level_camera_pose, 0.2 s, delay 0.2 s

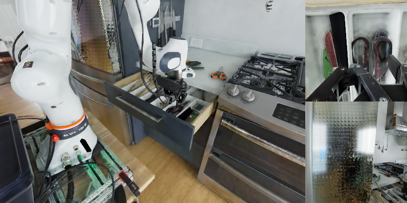R 108 495 666, 0 100 -2, -71 1 70, 45. Camera 426, -1 58 81, 100 2 0
R527624416500600498429501570045

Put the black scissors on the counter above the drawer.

R527632417504600499425504566045
